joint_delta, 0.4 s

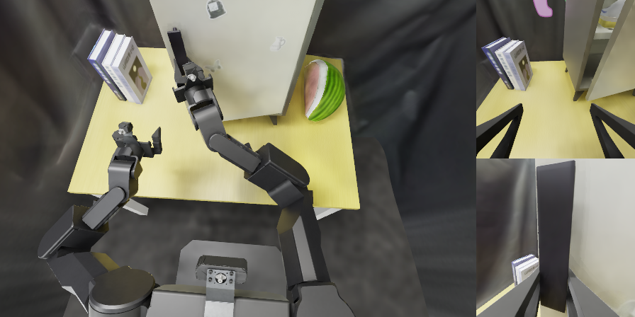R joints -70 -7 53 -82 -32 -36 32, 695 156 491, 86 48 19, 49 -87 0, 27. L joints 29 -52 -28 124 42 41 -50, 593 303 292, 95 -2 -30, -3 -100 -1, 90. Torso joints 100. Base. Camera 237 -28 984, 37 3 -93, 8 -100 0

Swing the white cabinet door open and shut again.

R472484518569476485462496 L499500502500503500500501 B500500500
